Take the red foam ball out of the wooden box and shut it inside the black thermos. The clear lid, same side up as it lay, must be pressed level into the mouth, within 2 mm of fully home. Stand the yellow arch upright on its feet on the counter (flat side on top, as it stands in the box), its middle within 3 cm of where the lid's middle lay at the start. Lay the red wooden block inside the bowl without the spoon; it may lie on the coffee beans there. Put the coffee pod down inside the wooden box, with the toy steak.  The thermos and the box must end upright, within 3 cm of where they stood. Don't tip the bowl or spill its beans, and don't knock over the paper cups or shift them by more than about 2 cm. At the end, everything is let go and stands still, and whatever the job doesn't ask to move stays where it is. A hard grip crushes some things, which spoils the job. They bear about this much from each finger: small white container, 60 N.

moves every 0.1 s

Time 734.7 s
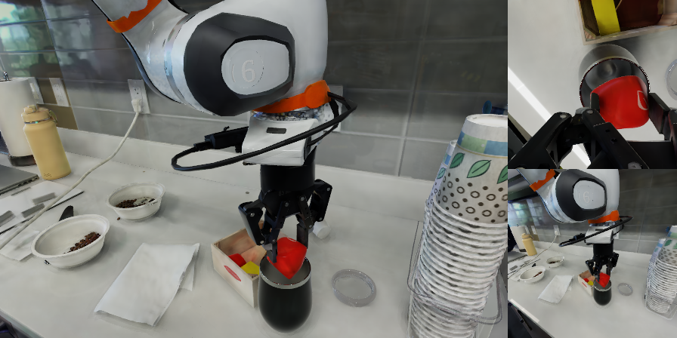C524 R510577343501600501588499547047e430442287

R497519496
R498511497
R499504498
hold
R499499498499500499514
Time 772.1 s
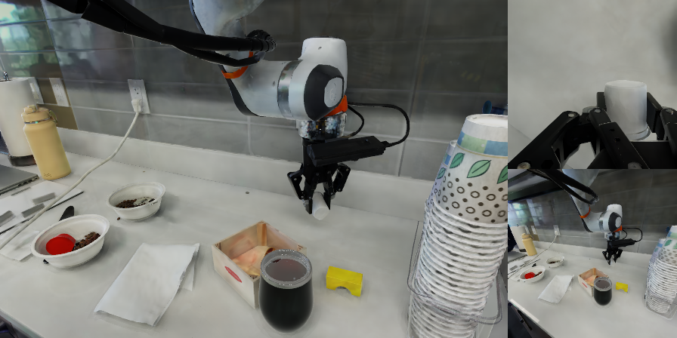C524 R529591396501600500403501475036e466464315

R415480440500523502490
R413488436501523501490
R414491435501523501490
R425491442501520501490
R437490450501516500490
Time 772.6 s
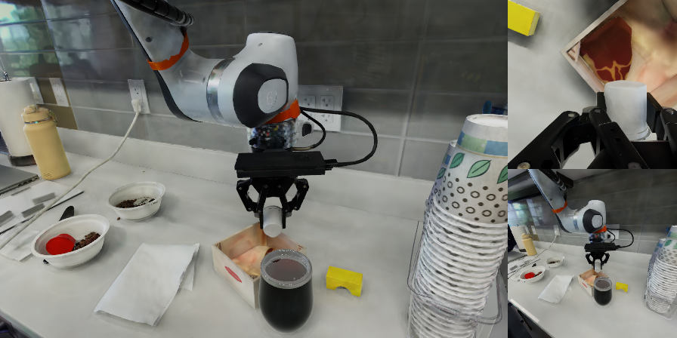C524 R504589378499600499400499502036e450450305

R458489465501510499490
R474490478501506499490
R485491488
R490493494
R491495496
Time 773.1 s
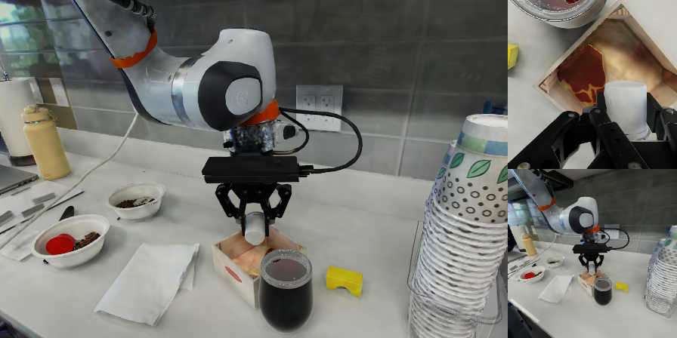C524 R497588371501600499400501509036e442446300

R491496497
R493496497
R495496497
R499497497
R501498498
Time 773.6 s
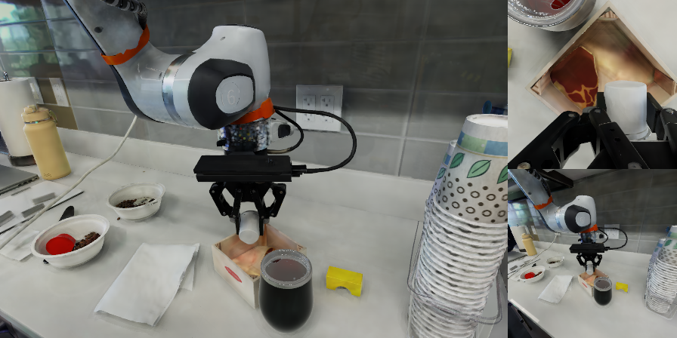C524 R495586371500600500401500510036e440446299

R502500499
hold
hold
hold
hold
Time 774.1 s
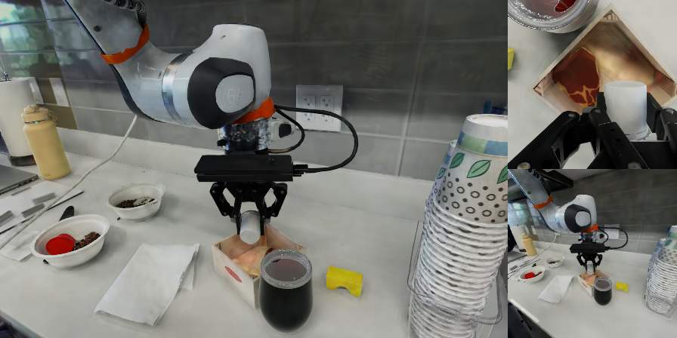C524 R495586370500600500400500510036e440445299

R500502501
hold
hold
hold
R503513504501500500490
R505524506502500499490
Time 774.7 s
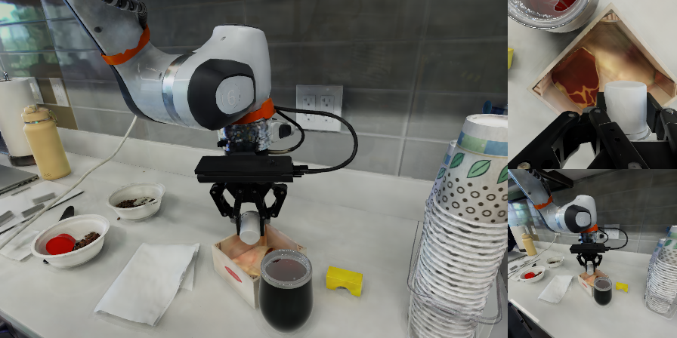C524 R495587371500600501400500509036e441446300

R504540505
R503554501500501500490
R501553497
R501547495497502501490
R502530498498502500490
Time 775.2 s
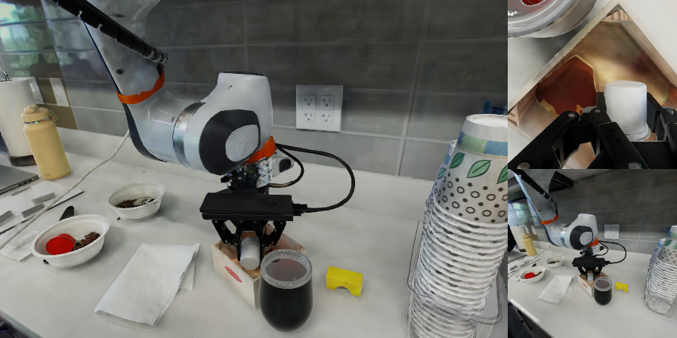C524 R494603370498600501400498508036e451451306

R504515501
R506504504499502498490
R506499504499502497490
R505499503499502498518
R503500502499502498518
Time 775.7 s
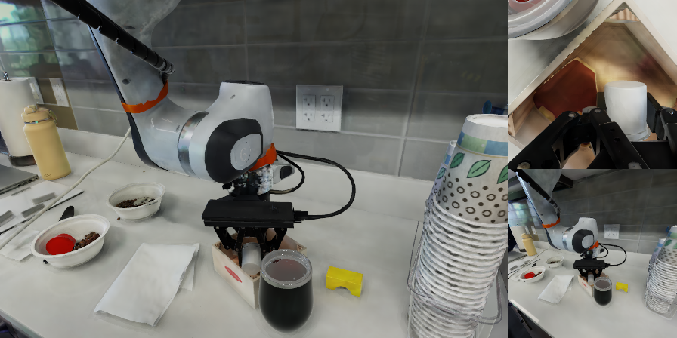C524 R495605370499600501400499509039e453452308

R502501501499501499518
R501501500499501500511
R498489497498500501500
R495477493497500502500
R495451493497500502500
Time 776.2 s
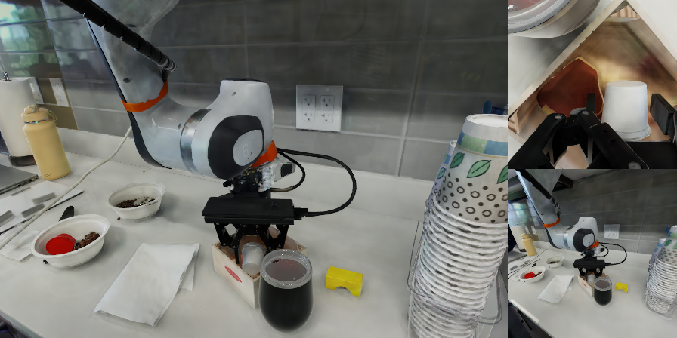C524 R495604370499600499401499510053e451451307

R494428494
R496420498501499500500
R498423500503498499500
R497447496503497499500
R495471494501497501500
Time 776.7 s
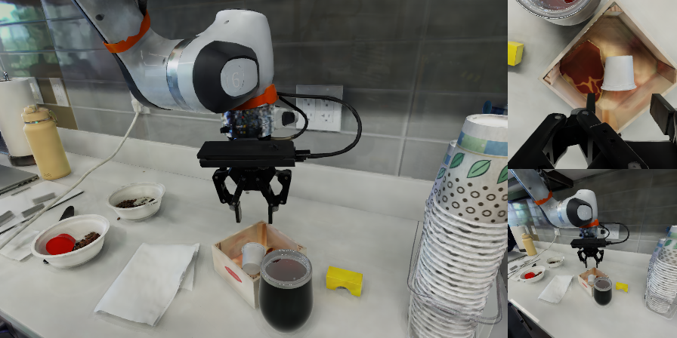C524 R497581373502600500401502512053e438445298

R493489492500497502500
R492498492500497503500
R492500493500497503500
R492500493500497503500
R494499494500498502500
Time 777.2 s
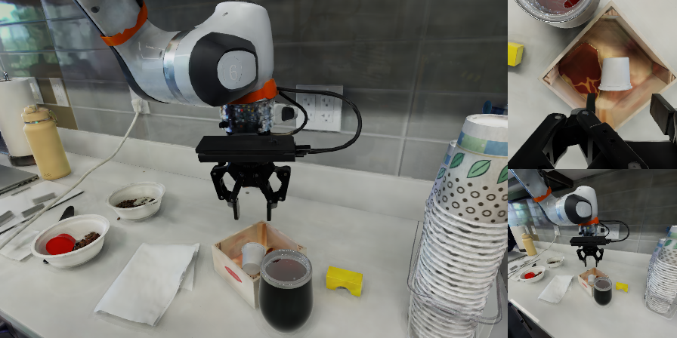C524 R496580372500600500401500511053e436444297

R496498495
R497497497
R498497498
R499497499
hold
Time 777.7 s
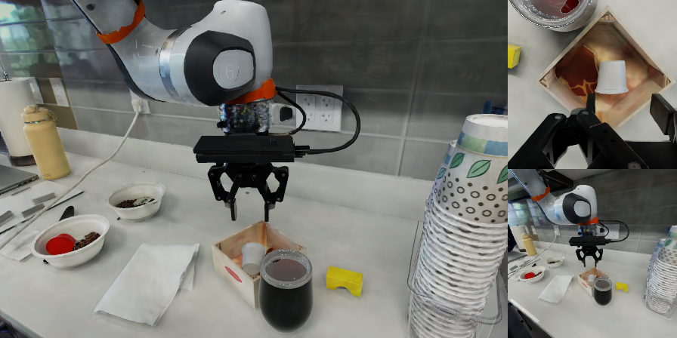C524 R495579371499600500401499510053e435444296

hold
hold
hold
hold
hold
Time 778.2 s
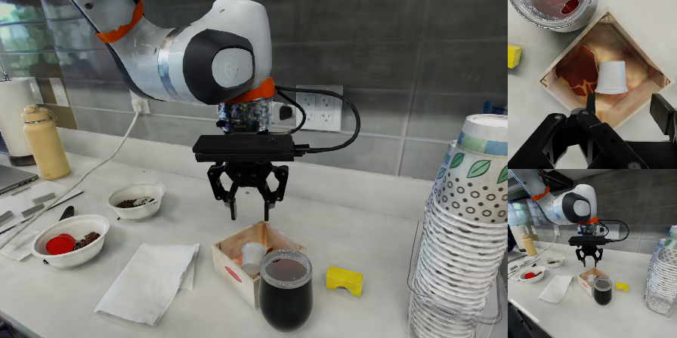C524 R495579370500600500401500510053e435444296

hold
hold
hold
hold
hold
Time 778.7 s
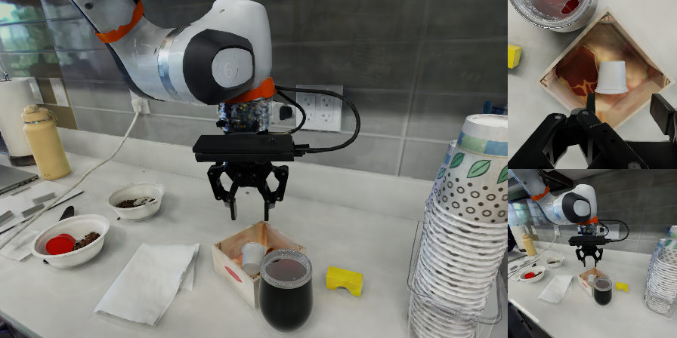C524 R495579370500600500401500510053e435444296

hold
hold
hold
hold
hold
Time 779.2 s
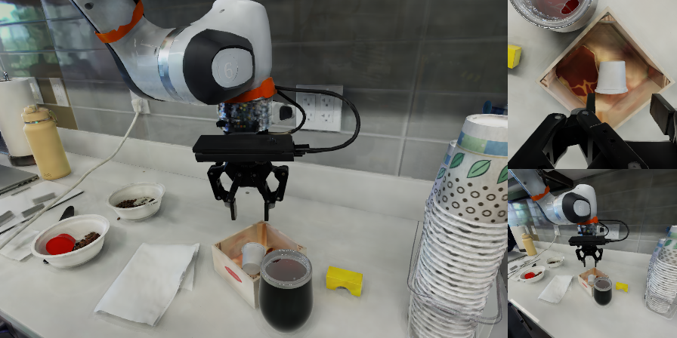C524 R495579370500600500401500510053e435444296

done
